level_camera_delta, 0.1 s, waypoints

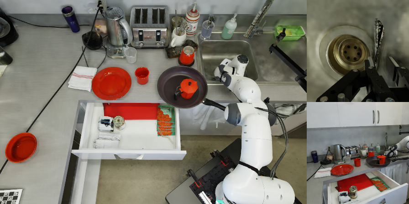R 533 1267 843, -1 97 22, 5 22 -97, 27. Camera 1286, 0 89 45, 100 0 0

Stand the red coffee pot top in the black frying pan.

R503504506500501500501
